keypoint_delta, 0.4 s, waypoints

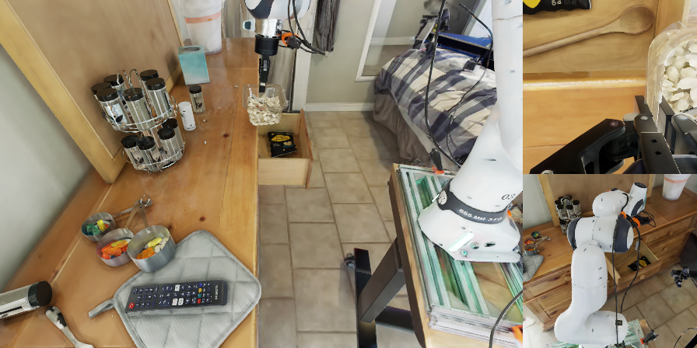R -4 394 862, -11 99 -12, 2 -12 -99, 11. Camera 485, -1 69 73, 100 2 0

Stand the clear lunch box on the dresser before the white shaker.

R394510481508499495508502517
